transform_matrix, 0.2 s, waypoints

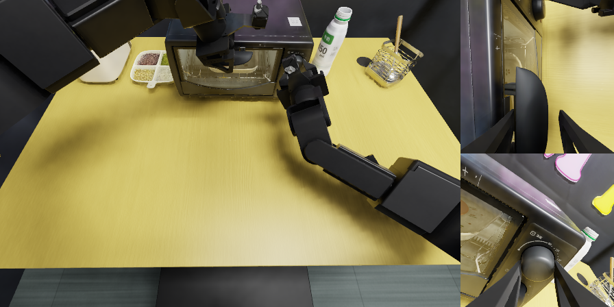R 653 -141 141, 100 0 1, -1 -85 53, 35. L 638 26 172, 28 -35 -90, -95 2 -31, 49. Base. Camera 217 25 470, 50 -1 -87, 0 -100 1
right matrix: -0.006 -0.007 1.000 0.653 0.534 -0.845 -0.003 -0.141 0.845 0.534 0.009 0.141; gripper: 0.035
left matrix: -0.128 -0.951 0.280 0.638 -0.938 0.024 -0.346 0.026 0.323 -0.307 -0.895 0.172; gripper: 0.049
base: 0.000 0.000 0.000

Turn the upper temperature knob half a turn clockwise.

right matrix: -0.011 -0.009 1.000 0.653 0.108 -0.994 -0.008 -0.138 0.994 0.108 0.012 0.146; gripper: 0.029
left gripper: 0.050
base: 0.000 0.000 -0.001
